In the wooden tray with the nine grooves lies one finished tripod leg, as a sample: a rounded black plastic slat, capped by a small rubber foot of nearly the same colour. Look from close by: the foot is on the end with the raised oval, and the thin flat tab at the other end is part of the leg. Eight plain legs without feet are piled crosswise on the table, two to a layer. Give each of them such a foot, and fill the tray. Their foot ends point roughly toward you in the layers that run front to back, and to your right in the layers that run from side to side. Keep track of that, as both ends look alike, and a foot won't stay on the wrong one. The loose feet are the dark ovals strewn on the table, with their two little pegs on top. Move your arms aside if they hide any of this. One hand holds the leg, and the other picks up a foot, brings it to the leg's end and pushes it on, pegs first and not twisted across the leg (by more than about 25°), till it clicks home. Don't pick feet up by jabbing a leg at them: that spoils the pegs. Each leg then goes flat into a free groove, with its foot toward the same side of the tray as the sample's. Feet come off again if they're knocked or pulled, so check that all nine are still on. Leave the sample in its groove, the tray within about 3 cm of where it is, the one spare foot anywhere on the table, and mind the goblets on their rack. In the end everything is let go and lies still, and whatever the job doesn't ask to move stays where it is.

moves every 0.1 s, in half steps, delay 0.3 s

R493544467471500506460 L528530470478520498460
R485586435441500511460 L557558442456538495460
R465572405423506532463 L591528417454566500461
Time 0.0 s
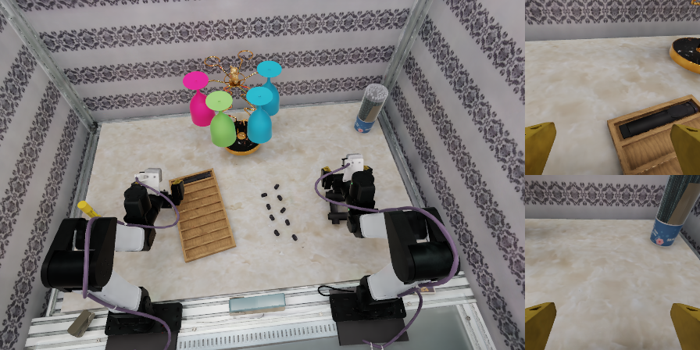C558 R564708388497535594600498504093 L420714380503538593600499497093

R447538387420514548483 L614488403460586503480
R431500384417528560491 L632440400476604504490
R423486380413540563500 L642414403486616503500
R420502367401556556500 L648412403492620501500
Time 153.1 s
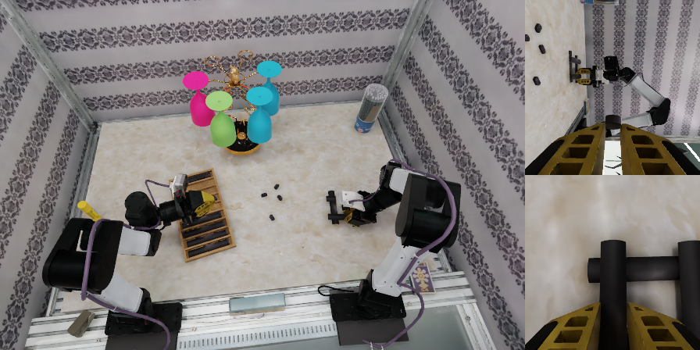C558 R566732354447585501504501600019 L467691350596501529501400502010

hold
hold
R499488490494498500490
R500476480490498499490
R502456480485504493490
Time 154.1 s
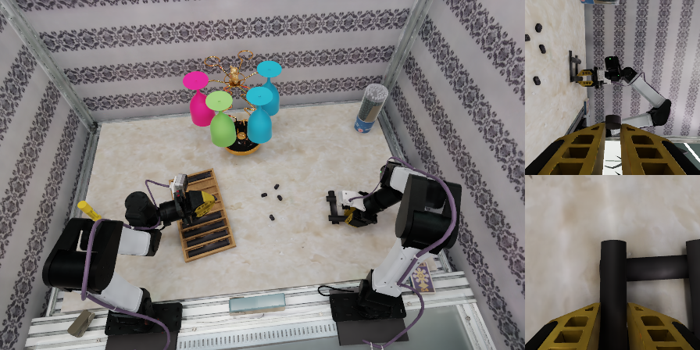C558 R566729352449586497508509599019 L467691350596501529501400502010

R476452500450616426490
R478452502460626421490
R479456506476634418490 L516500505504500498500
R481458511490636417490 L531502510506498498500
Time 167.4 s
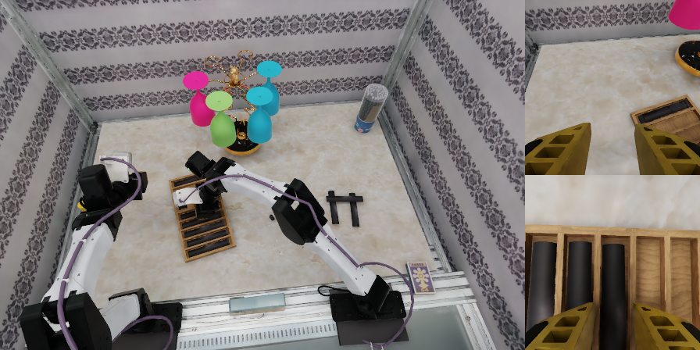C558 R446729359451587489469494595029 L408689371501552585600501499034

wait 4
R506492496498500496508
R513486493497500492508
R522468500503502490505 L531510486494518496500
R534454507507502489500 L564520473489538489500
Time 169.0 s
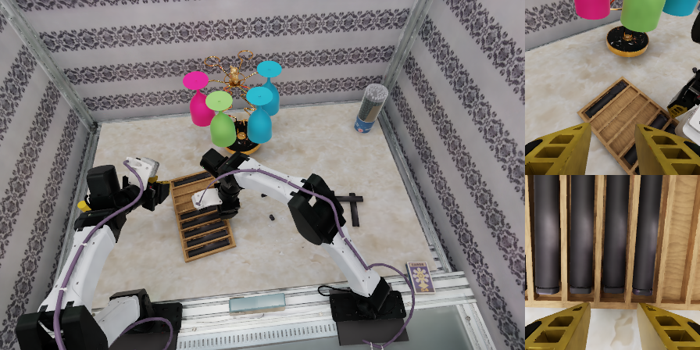C558 R470724357472596494465495593036 L433688364543554572586499449034

R637504489509482467500 L616534433496578494500
R601494492506484476500 L583528444496558494500
R556482496507488487500 L545520459494538496500
R537476495507492492500 L527518468492524495500
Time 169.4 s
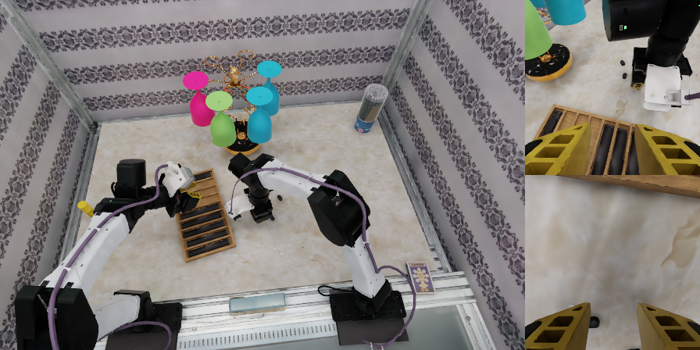C558 R498728356494600496457501590036 L458690356574552542549502413034

R527474494506496496500 L516518471490518497500
R525472494504498496500 L514520471488514497500
R522472496 L514520471486514497500
R520472498 L514522471486512497500
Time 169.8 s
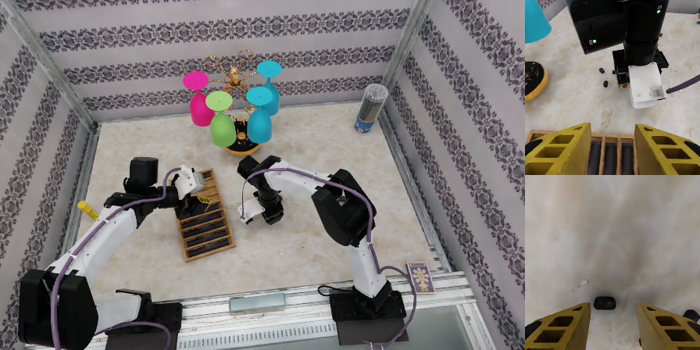C558 R505730356501600497452503588036 L464690354580551533535505407034

R520476496 L512520475486510497500
R516484495 L508514481490508499500
R515496493 L503510488492504499500
R508504495 L500506494
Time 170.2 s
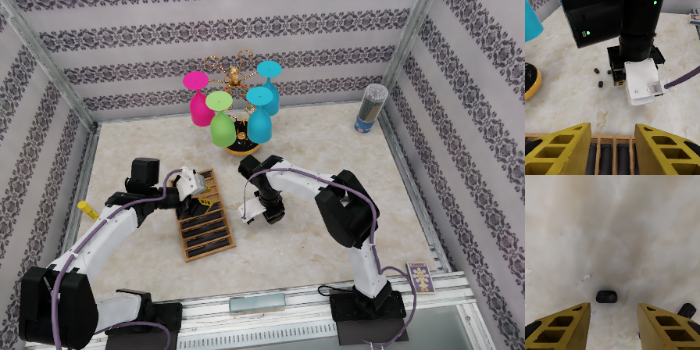C558 R505728356500600499451501587036 L466691352581550529532502405034

R504504494
R500504498
hold
hold
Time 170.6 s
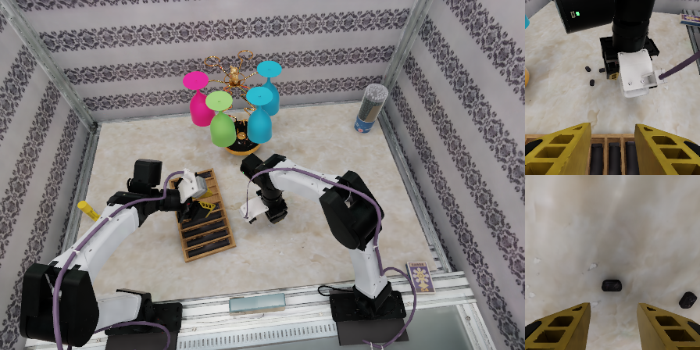C558 R507726355501600499451501587036 L466693350582551524529498404034

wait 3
R496510504502502502500
R491518509504502504500
R495532508
R493542508504502504500
R495540508
R493534510502502502500
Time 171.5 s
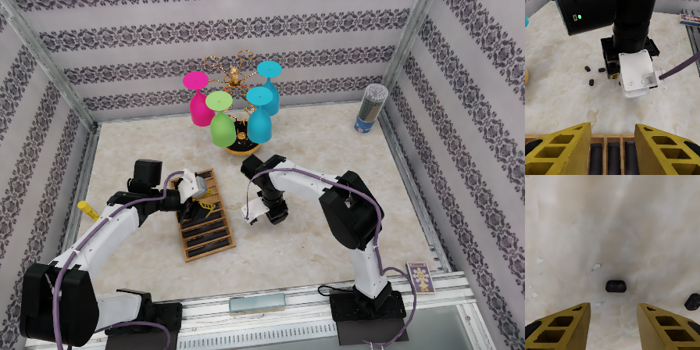C558 R508727354502600498451502587036 L466693350583551524529498404034

R491526511
R491524511
R493524510
R493524510
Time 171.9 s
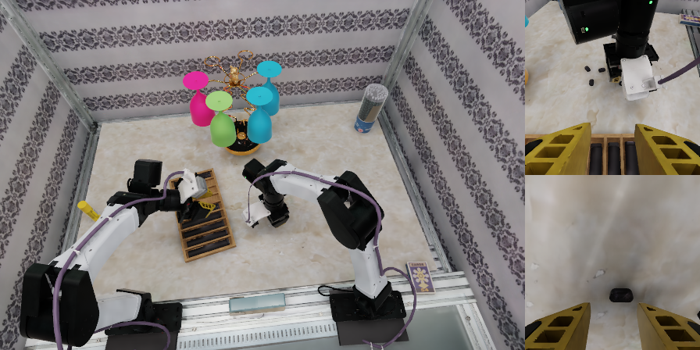C558 R509730354502600499451502587036 L466693350583551524529498404034

R493524508
R493524508
R495518508
R496510506
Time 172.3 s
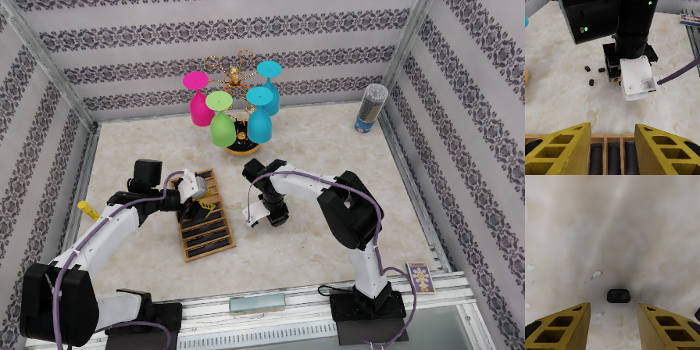C558 R508731354501600499451501587036 L466693350583551524529498404034

R498502504
hold
hold
hold
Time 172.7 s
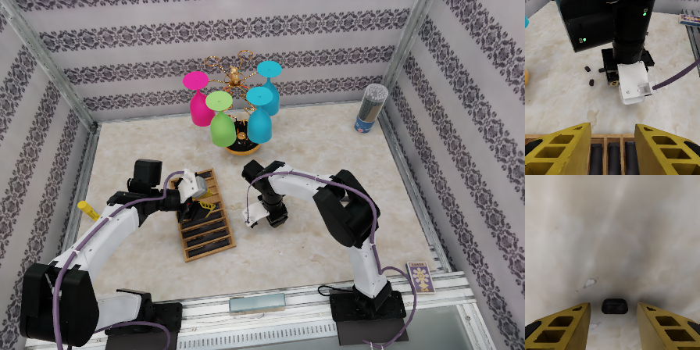C558 R508733355501600499451502587036 L466693350583551524529498404034

R500500498500500500476
R500500498500500500476
R500500498500500500487
R500500498500500500495
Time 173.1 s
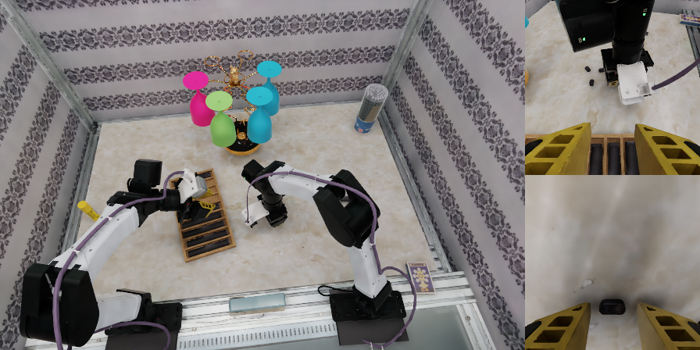C558 R507733355501600499452501587031 L466692350583551524529498404034

R500498500500500500495
R500498500500500500495
R500498500500500500505
hold
R502488494496500498500
R507478489494500498500
R490454495497506508500
R476430502499510518500
R461408511503532540500
R448388520505554559500
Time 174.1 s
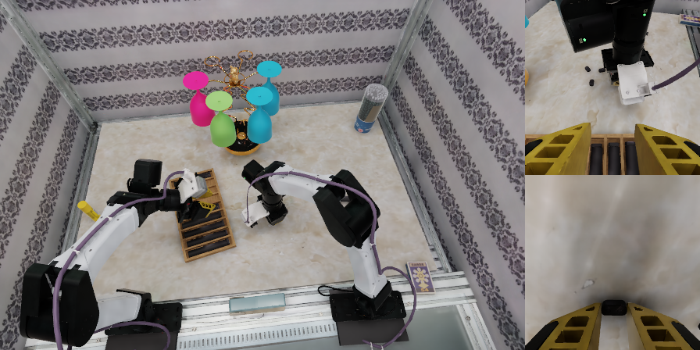C558 R508734355502600499452502588018 L466692350583551524529498404034

R449380516502578576500
R451390510493590586500
R452400504481594593500
R445400508474594600500
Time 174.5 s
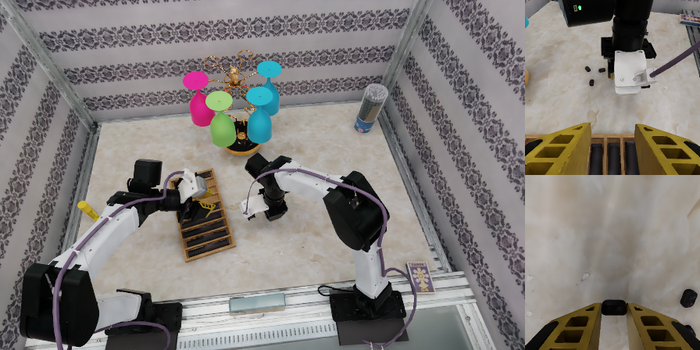C558 R506727356492600499463498593018 L466692350583551524529498404034

R439390513467588608500
R437378515465580614500
R436366517459566619500
R439358513454556623500
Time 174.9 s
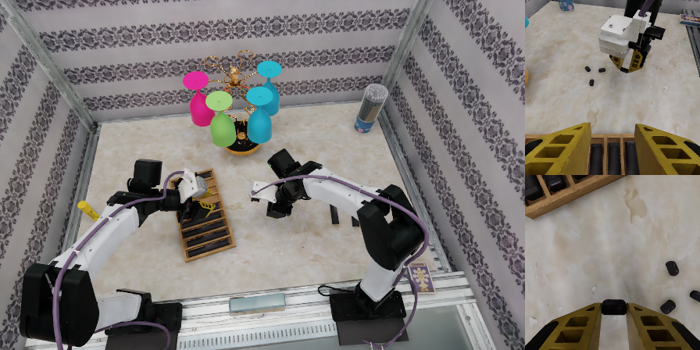C558 R505717354456589507519502598018 L466692350583551524529498404034

R445354508446538622500 L520502504502508500500
R452350500444522622500 L538504507504514498500
R460356493437506613500 L577514514506528500500
R467368483432492605500 L603520518506536500500
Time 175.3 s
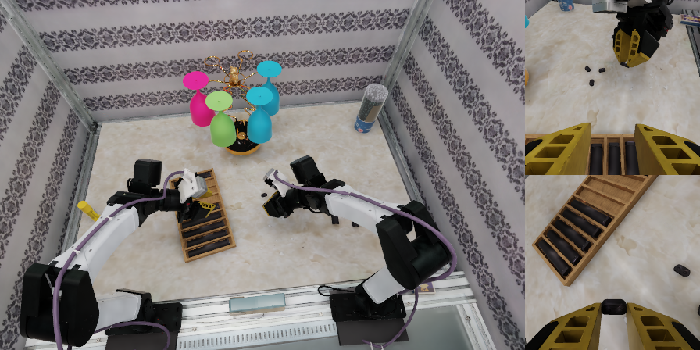C558 R502710354427567513548536580018 L466692350583551524529498404034

R473410482417484584500 L605518516506534500500
R479444480405478565500 L592512509506526500500
R485456483418478548500 L558504501504514498500
R491456487441480534500 L538500499502506498500
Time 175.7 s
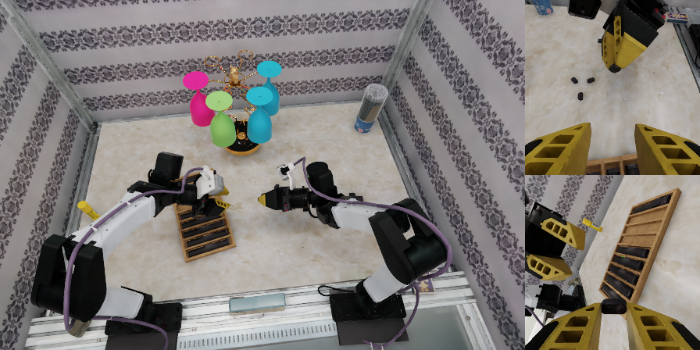C558 R497700355404526511528586543018 L479696352585552511515498401034

R495448488474484524500 L516502499
R497450490497488518500 L508502503
R498456494509492513500 L502504502
R498464496513494511500 L502504500
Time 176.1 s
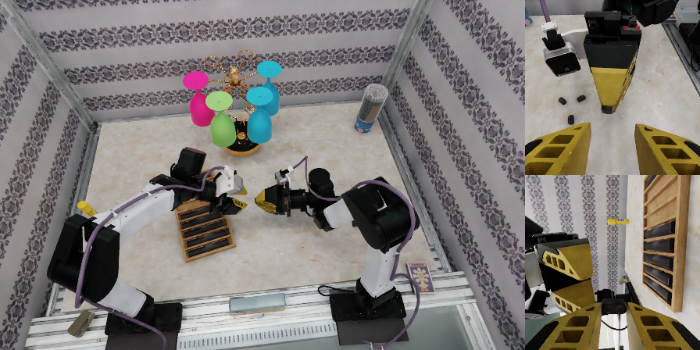C558 R495701354400508500508600496018 L489696353586551504505500400034

R498470496515494509500 L502504500
R498472496515494509500 L502504500
R498476498513494507500 L502504500
R498482500512496505500
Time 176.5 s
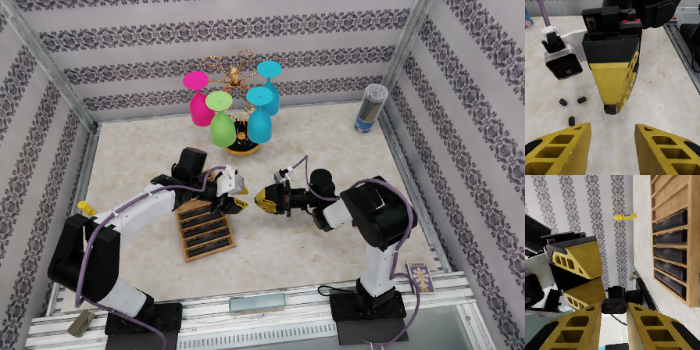C558 R495698353400504498505599491018 L490696353586551505505500400034

R500488504508498503500
R500494504
R500496504
hold
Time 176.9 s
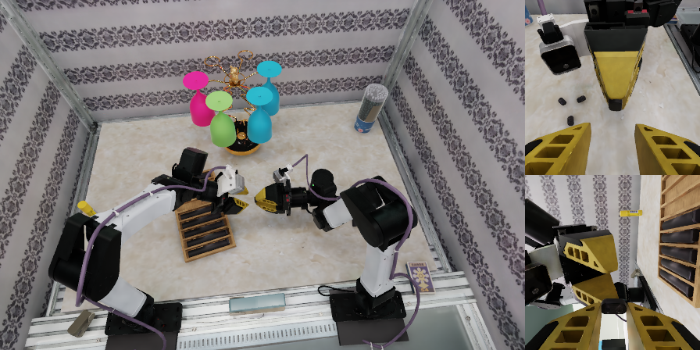C558 R495696352400502495502600495018 L490697353586551505506499400034

hold
L504498502
L510498505504500500500
L518500503
L524502500500500500500
L522502500
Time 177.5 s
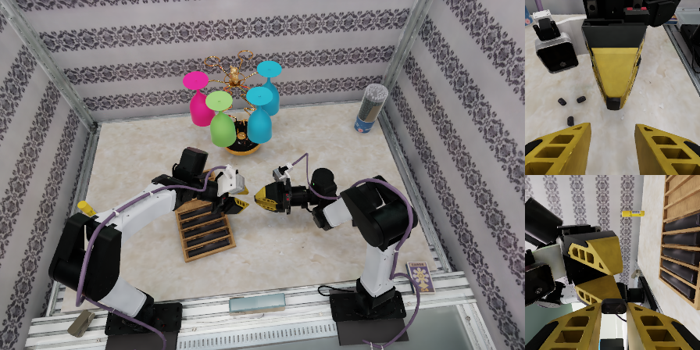C558 R495695353400501495501600497018 L490697353586551505506499400034

L516500501
L506498504
L502498504
L500498504
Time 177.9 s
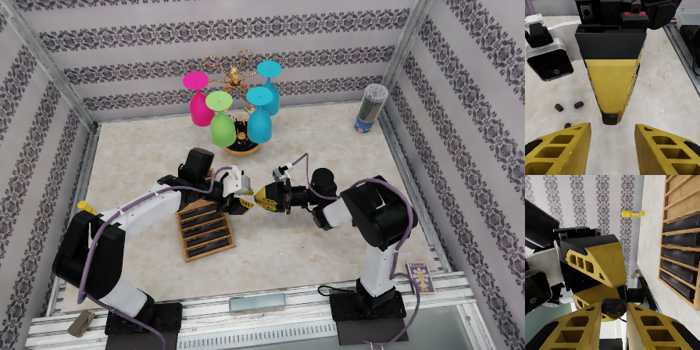C558 R495695353400501495501600498018 L494697353586551504505499400034

hold
hold
hold
L500500502500500500472
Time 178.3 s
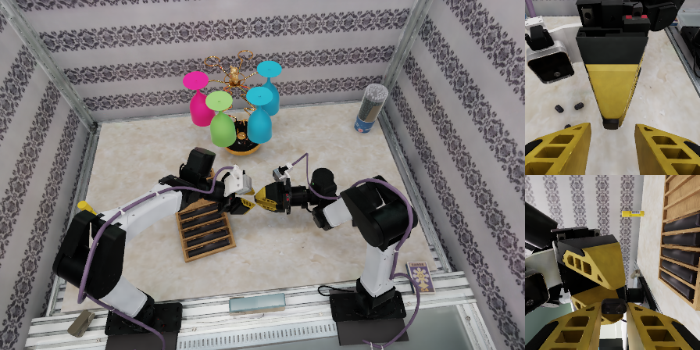C558 R495695353400501495501600498018 L495697353586551504505499400034

L500500502500500500472
L500500502500500500488
hold
hold
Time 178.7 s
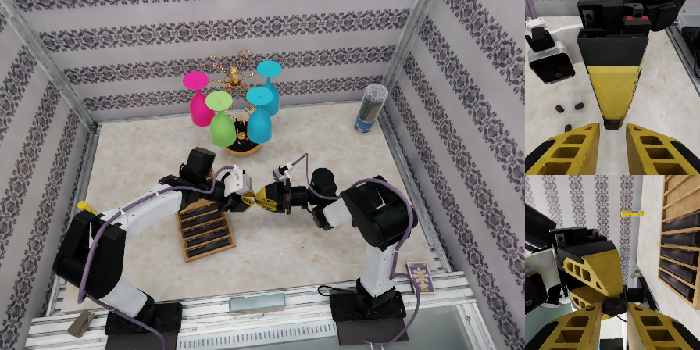C558 R495695353400501495501600497018 L495697353586551504506499400015

hold
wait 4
R500498500500500500521
R500498500500500500521
R500498500500500500513
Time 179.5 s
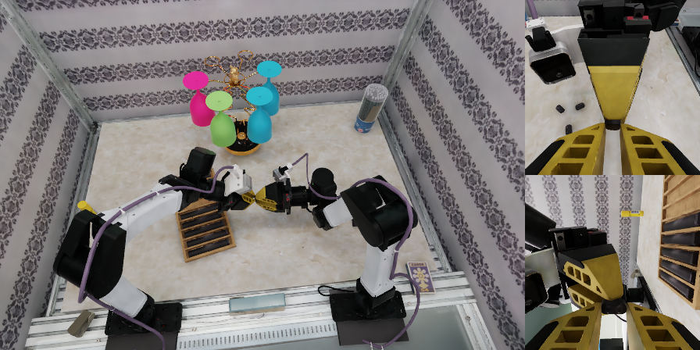C558 R495695353400501495501600497018 L495697353586551504506499400010

hold
hold
hold
R506504498 L492494493
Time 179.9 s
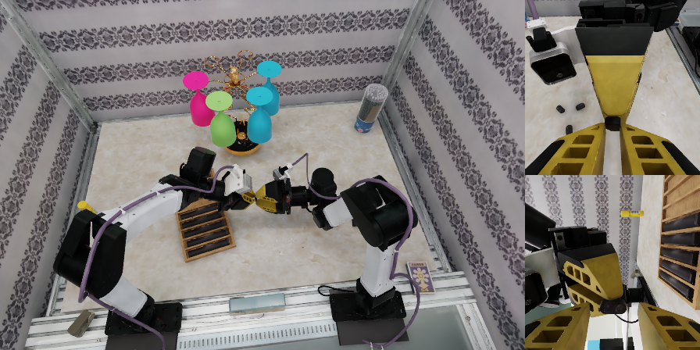C558 R495695353400501495502600497037 L495697354586551504506499400010

R514508495496498500500 L487488491498502498500
R534530501489504491500 L474468498499498490500
R556552508479510484500 L465448505502492480500
R582564508494522473500 L452440504485476467500
R598566502515528463500 L448440494465466455500
R611558495546528449500 L449454482438460447500
R617560497567526437500 L451460480420456440500
R621570495574512422500 L452460476411460433500
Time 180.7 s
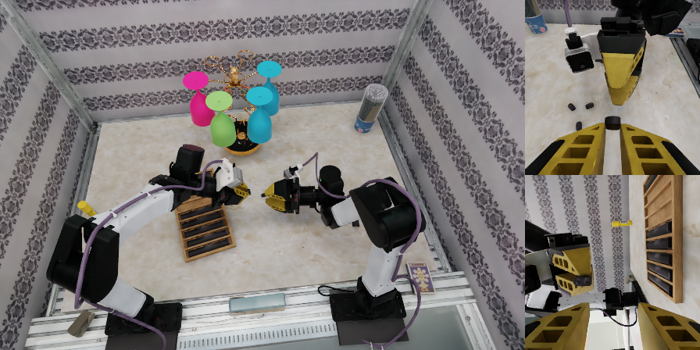C558 R501699356400507501507599492037 L490693356588546510512498401010

R621584489573502409500 L450456474407466429500
R621586491568480399500 L450454476401474428500
R625574496569464391500 L448456474397480430500
R629570498563438391500 L450474476391484435500
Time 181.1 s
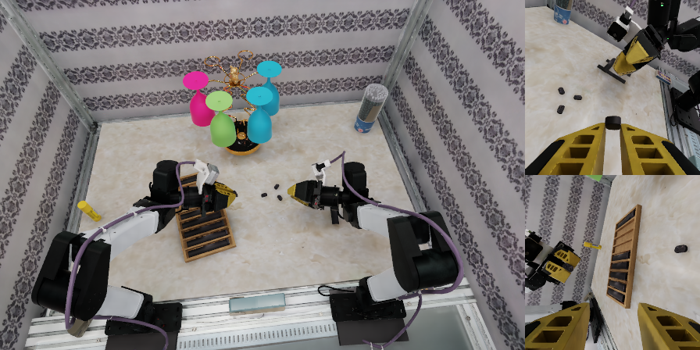C558 R521701360408529526536590526037 L480692354594527521532451419010

R633572492553420388500 L450500476382488441500
R635584491538398397500 L461508481401492454500
R635594489526382402500 L473504482425496464500
R625594494518372419500 L487492483458500477500
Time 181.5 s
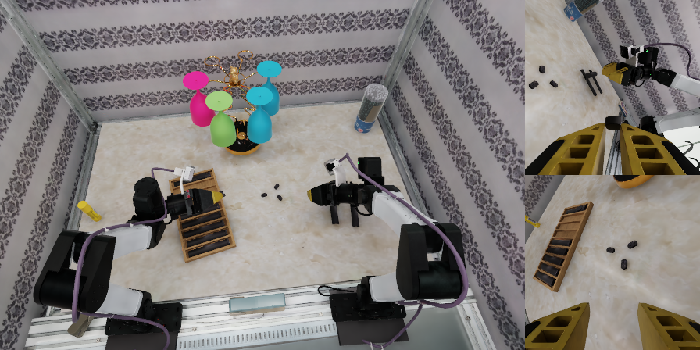C558 R538706365426558535565549558037 L472690353596508528519410462010

R614586499515366433500 L493494483477500486500
R585570493508386454500 L495496484490500493500
R556556480500410472500 L497500486
R523538460491442487500 L495504486
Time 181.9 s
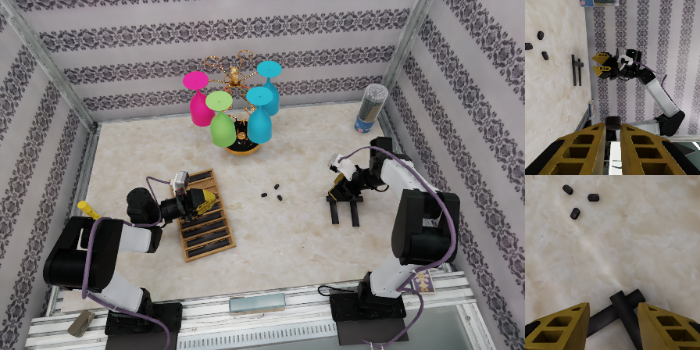C558 R555713371444579524551511585037 L468692352596503529504400497010

R507528456486468497500 L495506486
R501524458482484503500 L497504490
R499522464480492504500 L498500496
R499522466480498504500 L498496500
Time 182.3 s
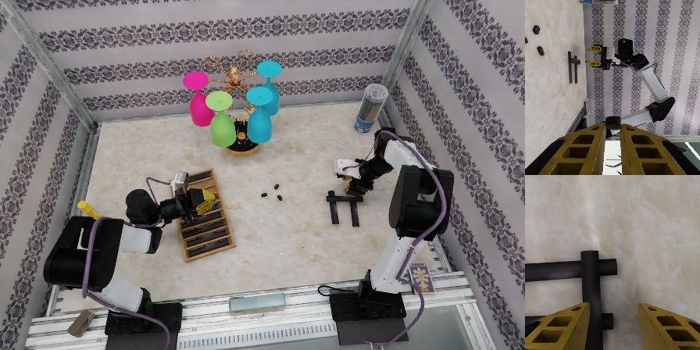C558 R566720377456589509507494600037 L468691351596501528501400501010

R497522468480500504500
R496520470482500505500
R498512478488500503500
R497506486492502501500
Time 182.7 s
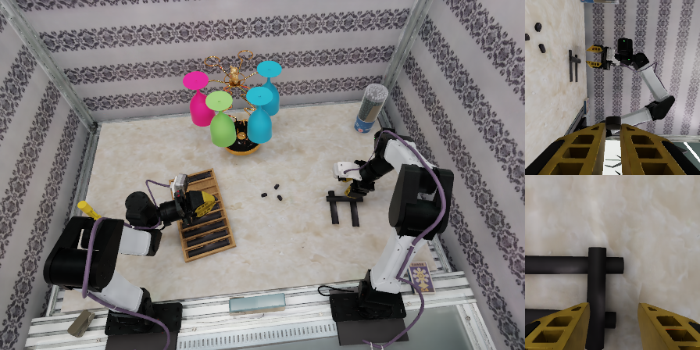C558 R567721375456590505500495600037 L467691350596501529501400502010

R499502492
R498502496
hold
hold
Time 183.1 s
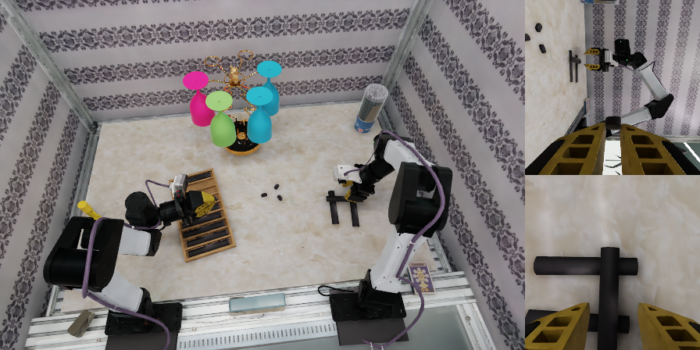C558 R567723372455589499500501600037 L467691350596501529501400502010

hold
hold
hold
hold
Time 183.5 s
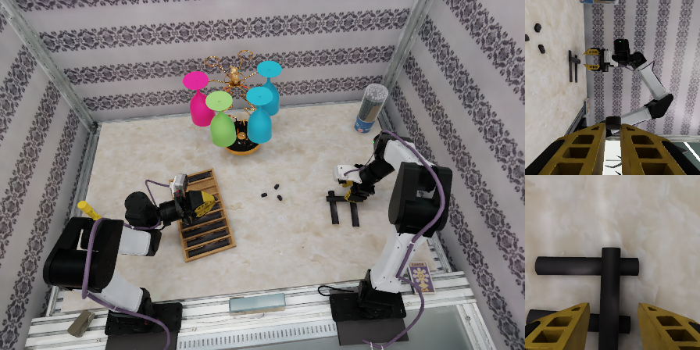C558 R567723372455589499500501600037 L467691350596501529500400502010

R500508504502502500500
R503516510506502500500
R503530510506502498500
R505540512508504499500
R505544510506504500500
R505542510504502500500
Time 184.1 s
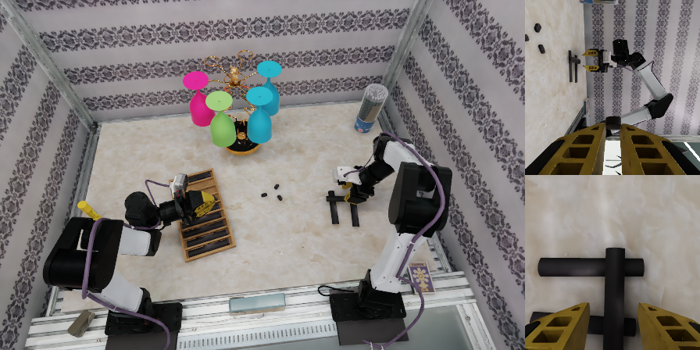C558 R566724371455589498501502600037 L467691350596501529500400502010

R505530514
R505522516506500500500
R505512516508500501500
R505508516508500499500
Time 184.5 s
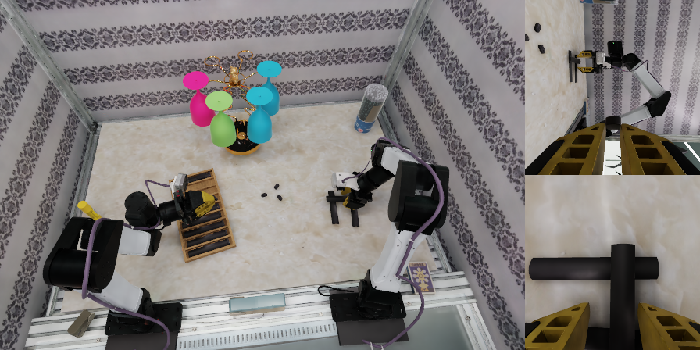C558 R566730369455589497502504600037 L467691350596501529500400502010

R503504514508500499500
R503502514506500500500
R503502514506500500500
R503502514506500500500
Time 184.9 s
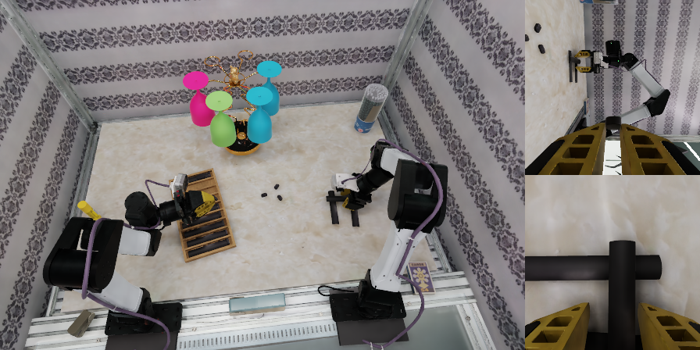C558 R567732369455589497502504600037 L467691350596501529501400501010

R503502514506500500500
R501500510
R499498508
R500498506
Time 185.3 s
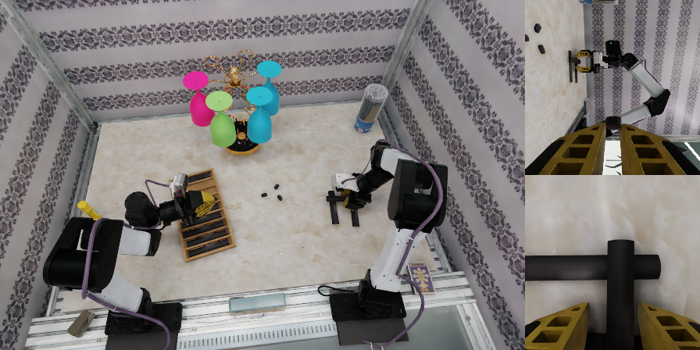C558 R567732370455589498502503600037 L467691350596501529501400501010

hold
hold
R498496502
R498496502
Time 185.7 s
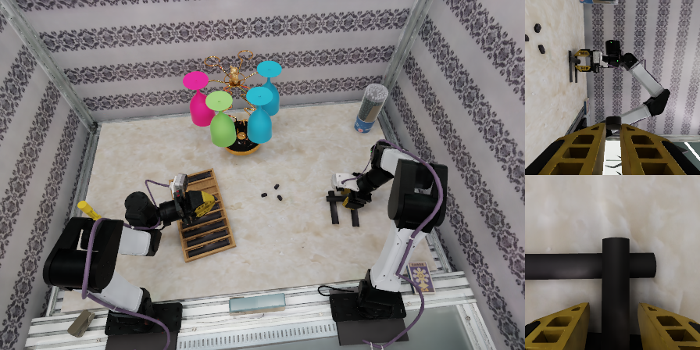C558 R567733371455589499502502600037 L467691350596501529501400501010

R498496504
R498496504
R500496504
R500498502
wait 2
R500498502502500500462
R500498502502500500462
R500498502500500498482
R500498500500500498482
R500498500500500498482
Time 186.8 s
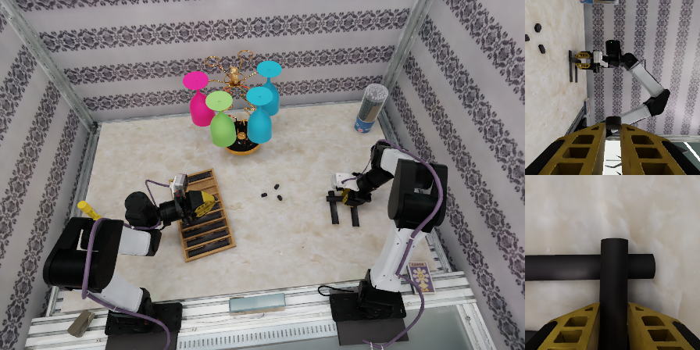C558 R567733371454589499502502600019 L467691350596501529501400502010

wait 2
R501488490496500500490
R501478482492500499490
R503458482489504493490
R505440482485510487490
R496432480474532474490
R486430475465554463490
R468440469455582454490
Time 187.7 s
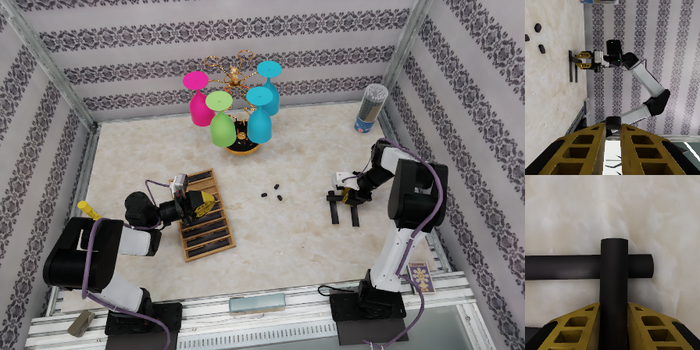C558 R567731371455589498503504600019 L467691350596501529501400502010

R462452467450604448490
R466458467456622442490
R470458470465632437490
R474454472479640434490 L516500505502498500500
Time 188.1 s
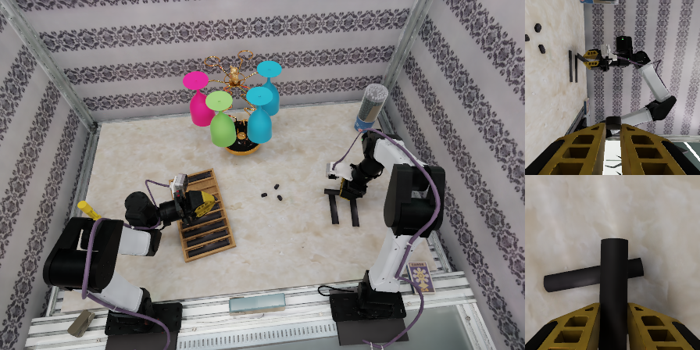C558 R562722371468595495527514595019 L467691350596501529501400502010

R476450476493642433490 L533502511504498498500
R476448478511644435490 L580518504504508498500
R477448482523646438490 L620532501500516500500
R477446486539646443490 L652542500500524500500
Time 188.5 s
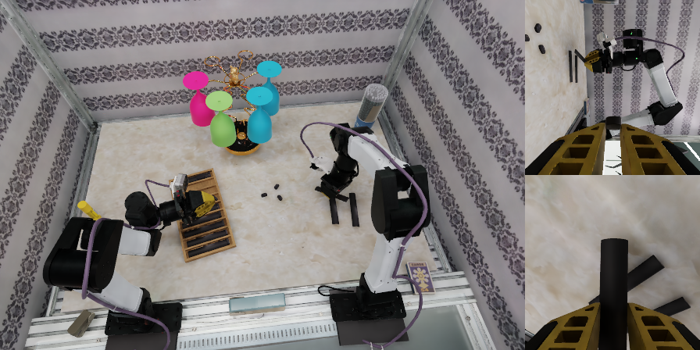C558 R553718368490599489577514562019 L468691350596501529501400501010

R479444490552644448490 L664538505506524498500
R479444490564642457490 L656534510508522499500
R479440492573640464490 L644528511508518497500
R478442494578632474490 L607512518508510495500
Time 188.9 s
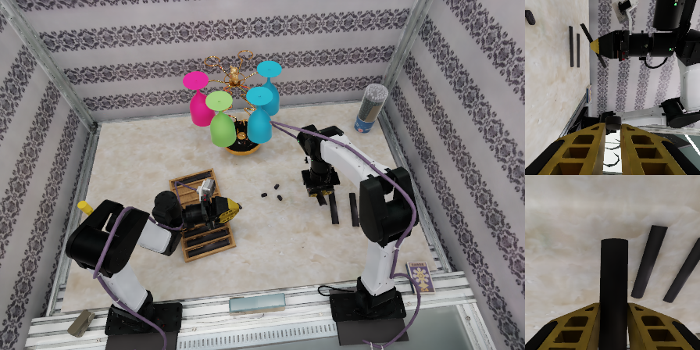C558 R543714365513599495599488504019 L487698346599504514503400507010

R478444494580624482490 L580510522506504496500
R490454497565598489490 L550508522
R502458500553574492490 L534508521
R516466505537548491490 L523512514
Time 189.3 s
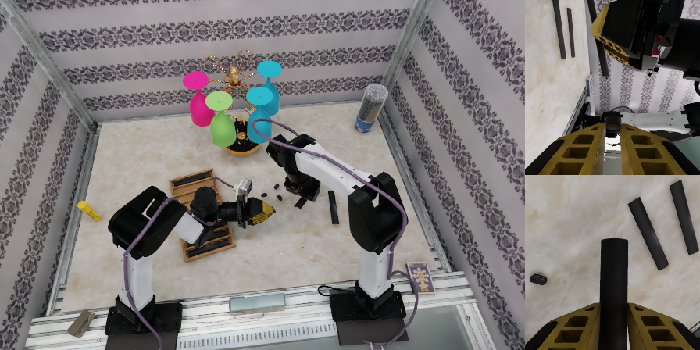C558 R533710363529595510580481443019 L509702346600503501502400503010

R524470506525530488490 L517514511
R526472506517516487490 L515514509
R524474506513508487490 L515514509
R522476504511504487490 L515512507
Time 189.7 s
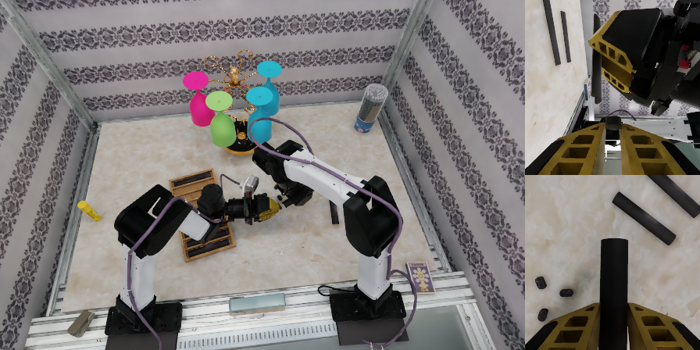C558 R529708362534592517555495417019 L512701348600502501502400502010

R522478502511502487490 L515512507
R518480501509502489490 L512510505
R514482503507500492490 L506504504
R510486503504500496490 L502500504
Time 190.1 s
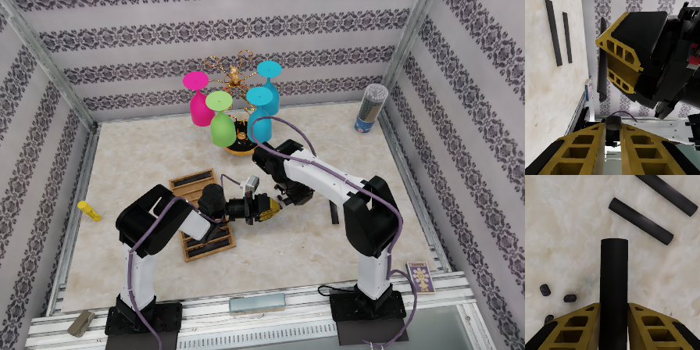C558 R530707362535592518551497414019 L513702348600502501502400502010

R506488502
R502494502
hold
hold
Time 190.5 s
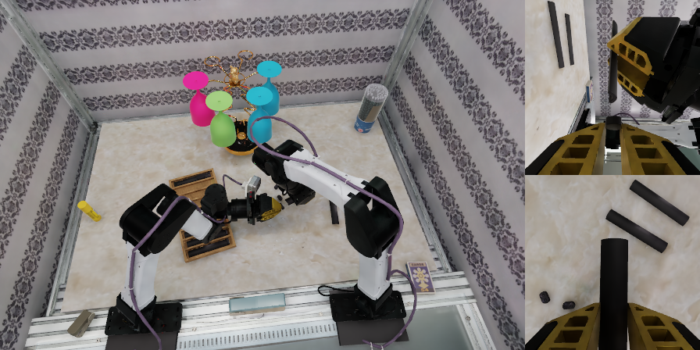C558 R532705362540589521551497414019 L514703349600503502502400502010

hold
L500496500502500498500
L500496500
R494502498500498500490 L500494502
R488502495500496500490 L500494502
R483502493500494500490 L500494502
R477502488500492500490 L500494500
R479502490500492500490 L500494500
R485502493500494500490 L500496500
